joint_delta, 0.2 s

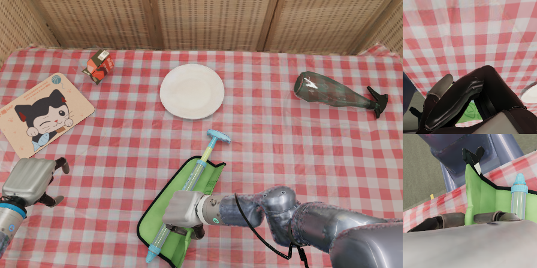R joints 103 -75 -18 -88 -107 27 53, 277 -4 117, -59 -14 -79, 28 89 -37, 8, tips -3 97 105, -20 109 138, -26 79 95, -37 81 73, -56 79 71. L joints -43 -59 2 -114 40 62 27, 383 309 136, 3 -42 -91, 100 -5 5, 53, tips 16 85 125, 31 131 140, 29 79 81, 42 79 67, 57 78 57. Camera 248 -13 861, 36 -1 -93, 3 -100 3

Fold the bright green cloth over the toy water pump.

R591449453579467509654492t500500500 L500500500500500500500506t500501499i500500500
